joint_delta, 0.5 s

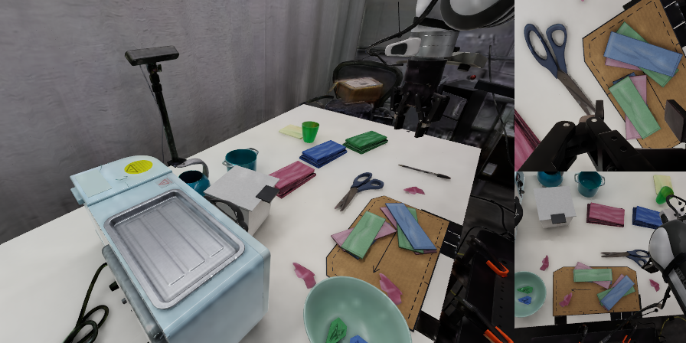R joints 8 -11 -23 -131 -3 116 -70, 444 -114 260, -9 5 -100, -84 53 10, 61. Camera 347 580 523, 55 -63 -55, -76 -65 0

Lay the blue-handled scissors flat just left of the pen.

R492754487582616704169501
